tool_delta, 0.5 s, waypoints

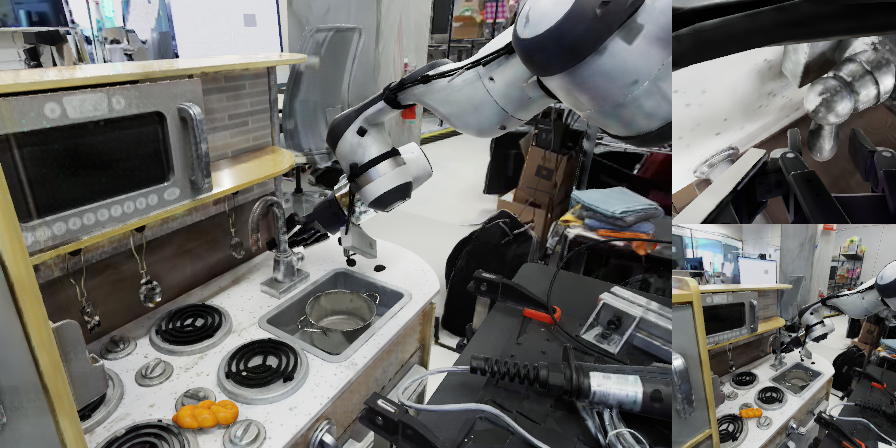R -120 419 839, -82 57 6, -43 -55 -71, 41. Camera 471, 0 40 92, 100 0 0

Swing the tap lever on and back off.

R500498499499500500496
